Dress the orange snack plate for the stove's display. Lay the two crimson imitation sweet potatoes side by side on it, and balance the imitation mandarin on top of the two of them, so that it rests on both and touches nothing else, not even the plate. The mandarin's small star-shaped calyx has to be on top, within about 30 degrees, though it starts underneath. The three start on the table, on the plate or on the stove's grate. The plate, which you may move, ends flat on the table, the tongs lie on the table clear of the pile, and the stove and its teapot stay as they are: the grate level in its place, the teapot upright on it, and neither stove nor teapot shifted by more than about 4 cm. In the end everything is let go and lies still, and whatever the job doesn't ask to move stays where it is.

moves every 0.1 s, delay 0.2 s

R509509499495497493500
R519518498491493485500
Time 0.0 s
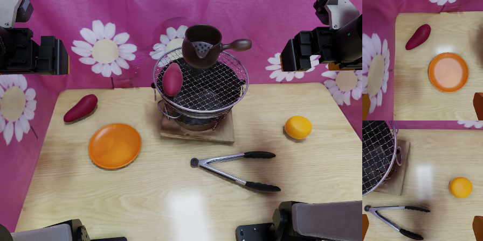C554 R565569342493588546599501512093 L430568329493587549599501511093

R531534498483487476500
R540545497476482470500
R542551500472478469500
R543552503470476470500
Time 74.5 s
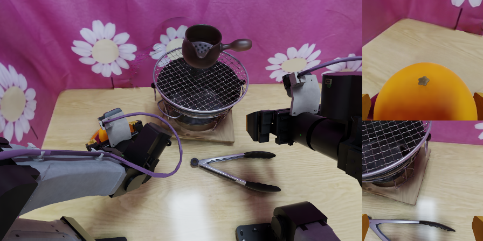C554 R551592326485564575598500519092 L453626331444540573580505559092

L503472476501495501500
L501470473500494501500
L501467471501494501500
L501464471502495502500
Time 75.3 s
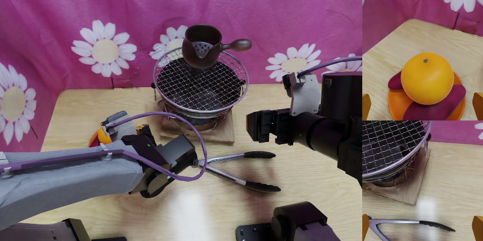C554 R551592326485564575598500519092 L462612320444541572579501561092

L508489498502503503500
L503491499501502503500
L499492499501501503500
L499492499501501503500
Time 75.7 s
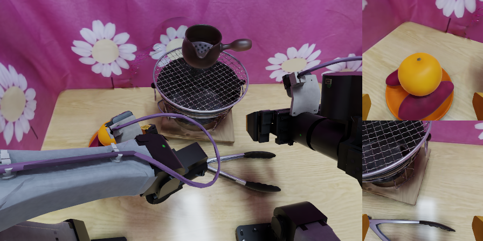C554 R551592326485564575598500519092 L465610319446540574580499560092

L499492499501501503500
L499492499501501503500
L499493499
L499495500
L499497500
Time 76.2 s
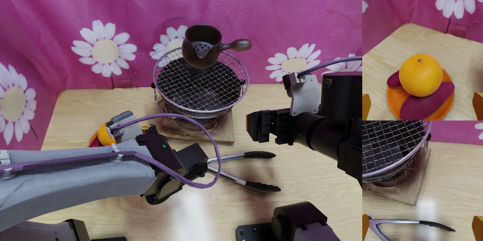C554 R551592326485564575598500519092 L465609318445539574581501559092

L500498500
hold
hold
hold
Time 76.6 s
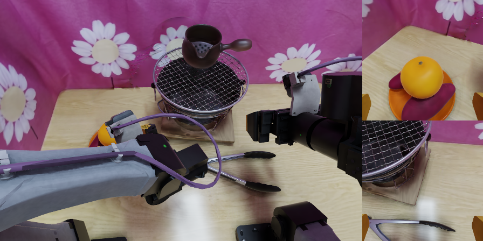C554 R551592326485564575598500519092 L465608318445538574581502559092

hold
hold
hold
hold
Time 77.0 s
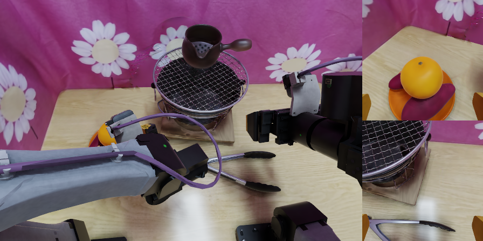C554 R551592326485564575598500519092 L465608318445538574581502559092

hold
hold
hold
hold
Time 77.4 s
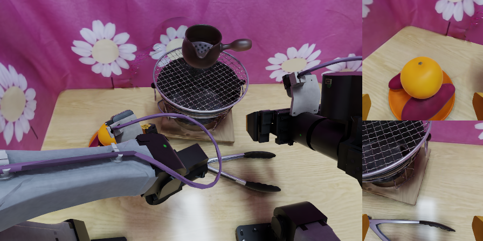C554 R551592326485564575598500519092 L465608318445538574581501559092

hold
hold
hold
hold
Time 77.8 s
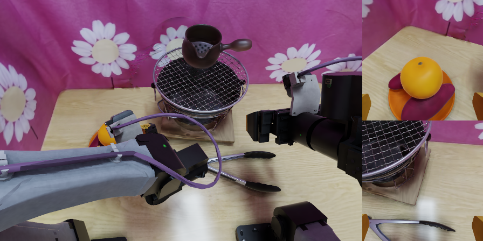C554 R551592326485564575598500519092 L465608318445538574581501559092

done
